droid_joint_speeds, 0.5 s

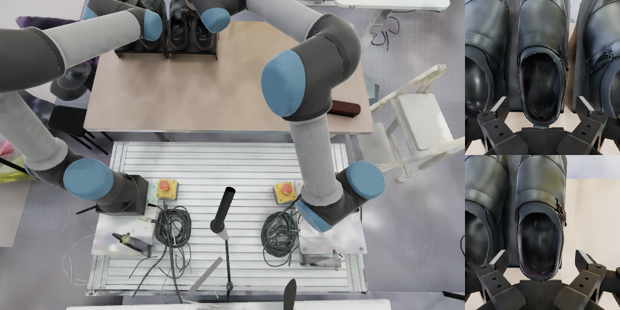R joints -147 -52 68 -124 -102 31, 631 100 186, 36 -1 -93, 1 -100 1, 85. L joints -202 -76 106 -138 -83 -22, 633 334 184, 34 0 -94, 2 -100 1, 85. Camera -188 -8 935, 34 -1 -94, 0 -100 1

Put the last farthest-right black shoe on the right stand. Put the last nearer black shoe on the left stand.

[0.02, -0.07, -0.08, 0.15, 0.00, 0.02, 0.00, -0.01, -0.11, -0.08, 0.19, 0.00, -0.01, 0.00]
